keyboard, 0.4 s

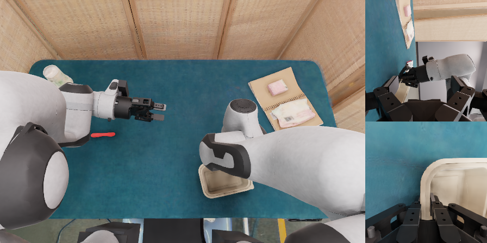R 177 831 146, 4 95 -31, 19 -31 -93, 9. L -62 668 287, 99 14 -9, 13 -99 -2, 85. Camera 864, 1 93 36, 100 -1 0

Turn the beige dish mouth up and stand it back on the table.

R> w1
